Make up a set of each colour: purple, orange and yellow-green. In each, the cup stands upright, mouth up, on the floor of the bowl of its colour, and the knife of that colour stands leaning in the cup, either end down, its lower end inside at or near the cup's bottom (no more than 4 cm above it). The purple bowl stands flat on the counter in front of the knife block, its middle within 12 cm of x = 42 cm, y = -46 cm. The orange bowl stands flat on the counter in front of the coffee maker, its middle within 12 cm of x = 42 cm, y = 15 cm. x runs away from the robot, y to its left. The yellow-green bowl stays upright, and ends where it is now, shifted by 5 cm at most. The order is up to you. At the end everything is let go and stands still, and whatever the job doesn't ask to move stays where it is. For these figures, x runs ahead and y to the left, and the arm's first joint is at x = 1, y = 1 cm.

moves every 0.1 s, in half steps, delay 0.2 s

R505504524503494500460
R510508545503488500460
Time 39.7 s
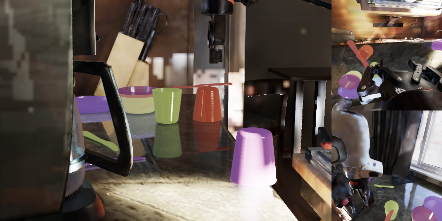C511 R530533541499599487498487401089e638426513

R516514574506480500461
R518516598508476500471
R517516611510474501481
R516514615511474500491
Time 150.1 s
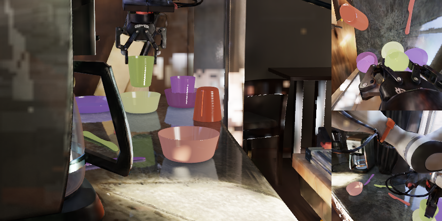C511 R483539604498600501401498484077e575438532

R493504505
R496500499
R497496497
R501496496
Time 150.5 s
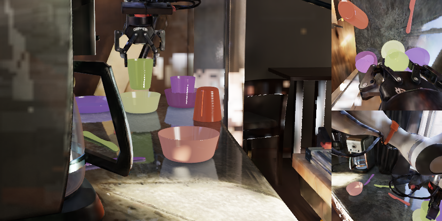C511 R482541606499600500401499484077e573440533

R503496497
R504498498
R506498497
R504498496
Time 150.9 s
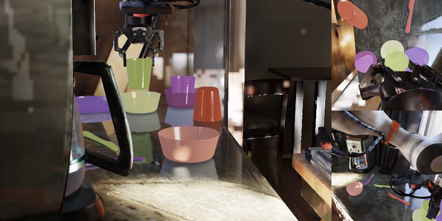C511 R481541605499600499401499484077e573440533

R504498496
R504498496
R504498496
R506498497
R504522496
R504542493499500499490
R504554493
R497546497
R490546505
R486544509
R486544512
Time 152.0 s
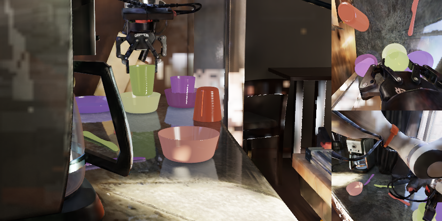C511 R484546603501600497401501484077e572440534

R486536512
R486532512
R486530512
R485532511
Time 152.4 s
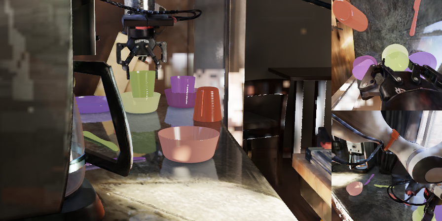C511 R484550603501600497401501484077e571441534

R485534511
R486536512
R485530513
R485524513
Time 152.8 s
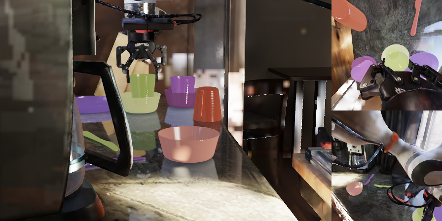C511 R484552603501600497401501484077e571442534

R485518513
R486514512
R486514512
R489514509503500503514
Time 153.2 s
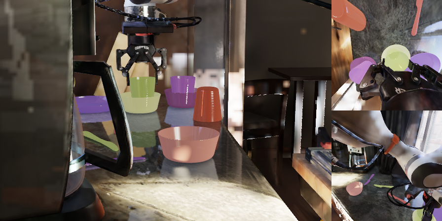C511 R483554603501600497401500484077e570442535

R493510507501500501513
R496506504501500499513
R497500503500500500505
R497496503
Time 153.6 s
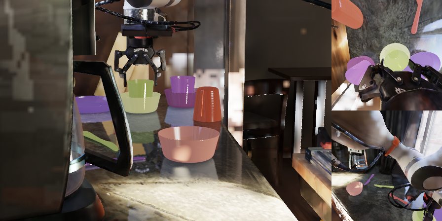C511 R482556604500600498401499484089e569443535

R497496503
R497496503
hold
hold
hold
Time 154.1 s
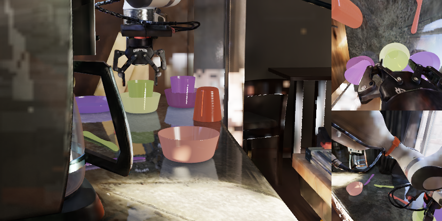C511 R482555604499600499401499484089e569443535

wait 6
R503498497
R503500497
R503500497
hold
hold
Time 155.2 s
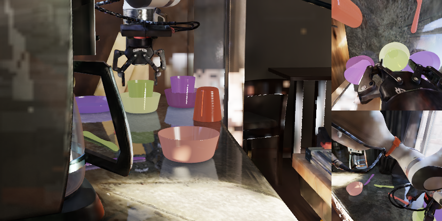C511 R482555605499600499401499484089e569443535

hold
R500478500
R499460501
R489438476500496500500
R484424450500492500500
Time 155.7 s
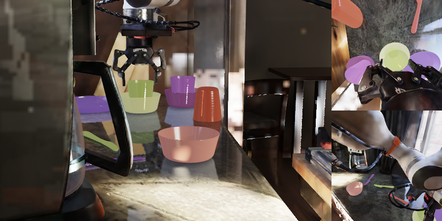C511 R481554605500600498401500484089e569443535

R480440422500488500460
R479462405501486499460
R483484400503486500461
R489502400501486499471
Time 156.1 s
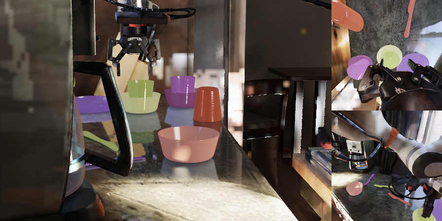C511 R476546597499600497402499479075e570441532

R493508401503488500481
R495508405503488500492
R492508408506490500500
R489508408507490501500
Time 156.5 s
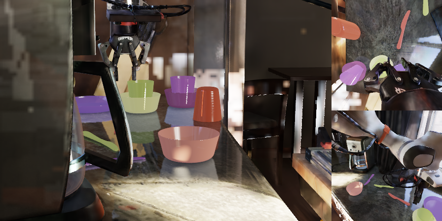C511 R472547582501600495404499470046e570440528

R488508410509488502500
R486512411509488505500
R486514411509488505500
R487514414509488505500
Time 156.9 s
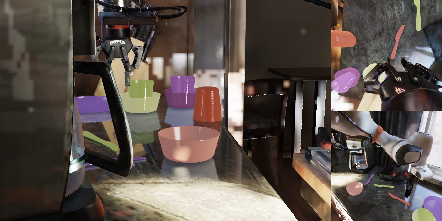C511 R468549567502600494407500464047e569439524

R487516414507488504500
R485516416507488504500
R484518417509488505500
R482522419510488504500
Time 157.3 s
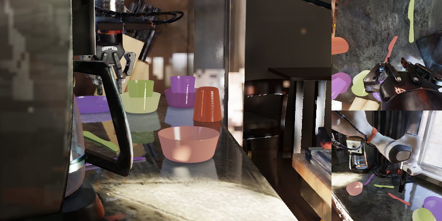C511 R465552553502600493410499457047e568439521

R480526419510488504500
R480528424509490505500
R484526447509492505500
R486524460507494504500
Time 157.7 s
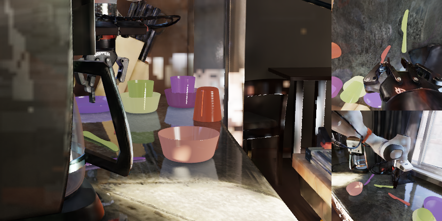C511 R462554539503600493413499450047e567439518

R486522468507496504500
R485520470507496504500
R485518472509496505500
R483516477509496505500
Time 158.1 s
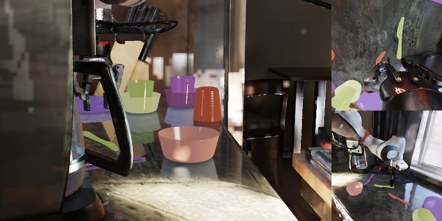C511 R461557532503600493415499447047e566440516

R484514482509498505500
R484512485507498507500
R484512488507500507500
R484510488507500507500
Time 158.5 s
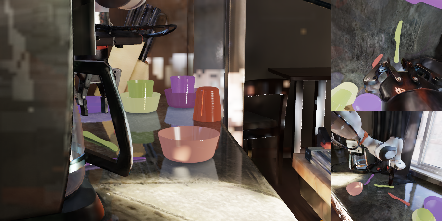C511 R460559528504600493417499445047e565441515

R485512486509500505500
R485510489507500504500
R486508495507500504500
R486504501507500507500
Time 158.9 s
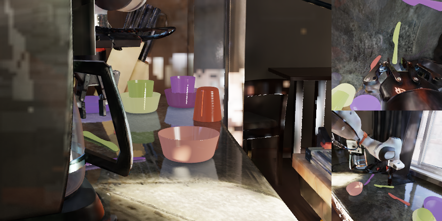C511 R459560526503600493417499444047e564441514

R489504503507502507500
R489502503507502507500
R490504505507502504500
R493504502506502503500
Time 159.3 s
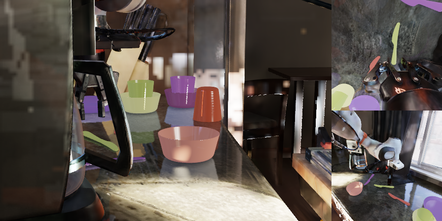C511 R458560526503600494417499444047e564442514

R497504500
hold
hold
R504500504
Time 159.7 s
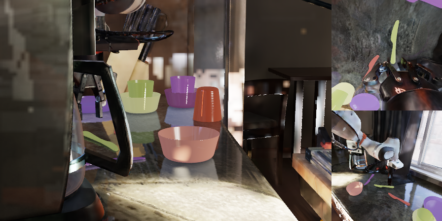C511 R457560525501600497417499444047e564442514

R504500504
R504500501
hold
R503498497
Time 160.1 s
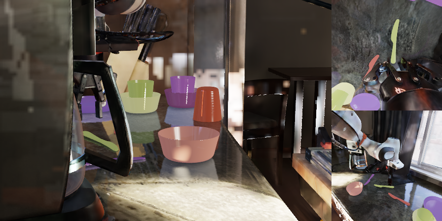C511 R457561526501600497417499445047e564442514

hold
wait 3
R501518499
R501538496
R501556496
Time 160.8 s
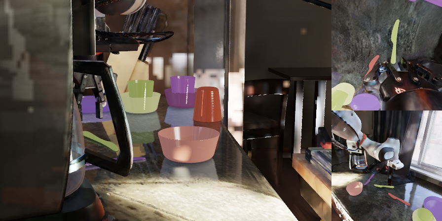C511 R457561526501600497417499444047e563442514

R498570496
R496556496
R494536497
R493516499
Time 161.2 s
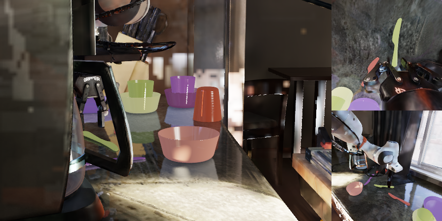C511 R458568525501600497417499444047e562443514

R491504498
R491502498
R493502499
R493502499
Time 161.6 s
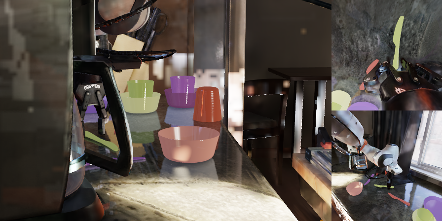C511 R458570525501600497417499444047e560445515

R493502499
R493502499
R494502500
R496504502500500500460
R499504501500500500460
R499502501500500500460
R500500503500500500468
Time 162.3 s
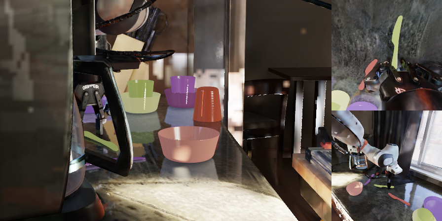C511 R457570525501600497417499444033e560445514

R503500503500500500478
R503502503500500500482
R503502500500500500482
R501502499500500500482
